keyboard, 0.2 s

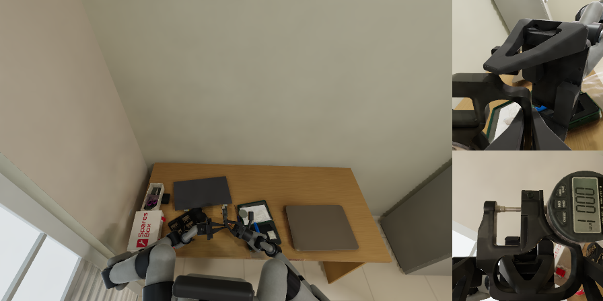R 25 1041 459, -87 -24 42, -4 90 44, 89. L 20 1050 444, 99 -1 13, 12 42 -90, 6. Camera 1209, 2 75 67, 100 -2 0

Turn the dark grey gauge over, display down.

R> d18 f5 s10 L> x6
